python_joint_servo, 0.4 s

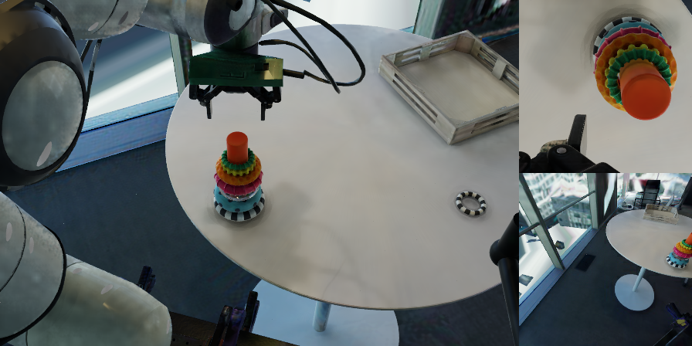R joints -9 -15 1 -139 0 123 -21, 448 -62 247, -1 0 -100, -22 98 0, 88. Camera -210 -283 881, 64 17 -75, 27 -96 0
arm.servo_j([-0.156, -0.254, 0.012, -2.425, 0.000, 2.152, -0.361])
arm.gripper.move(0.088)

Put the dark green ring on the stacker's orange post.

arm.servo_j([-0.155, -0.258, 0.012, -2.432, 0.000, 2.155, -0.361])
arm.gripper.move(0.087)
